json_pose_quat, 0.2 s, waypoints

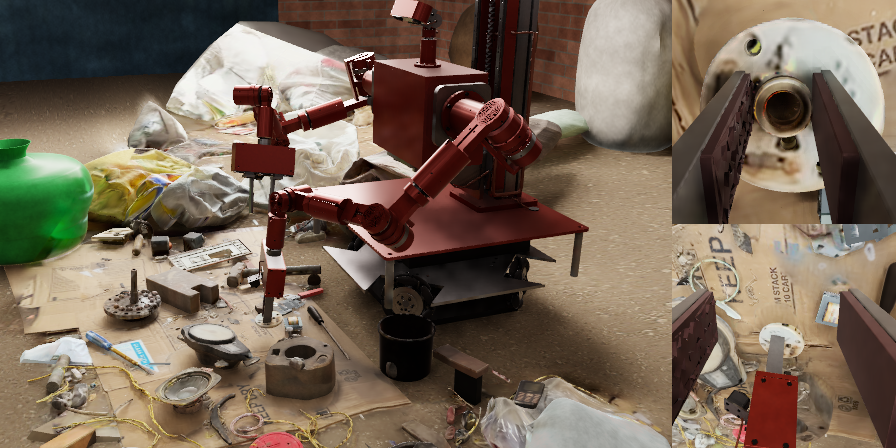R 418 -110 274, 17 31 -94, -98 1 -17, 45. L 466 107 74, 11 -10 -99, -18 -98 8, 21. Camera 866 1674 898, -33 -88 -34, -94 35 0
{"right": {"position": [0.418, -0.110, 0.274], "rotation": [0.172, -0.700, 0.691, 0.048], "gripper": 0.045}, "left": {"position": [0.466, 0.107, 0.074], "rotation": [0.043, 0.994, -0.086, 0.057], "gripper": 0.021}}

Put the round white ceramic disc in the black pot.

{"left": {"position": [0.467, 0.108, 0.074], "rotation": [0.041, 0.994, -0.087, 0.055], "gripper": 0.000}}
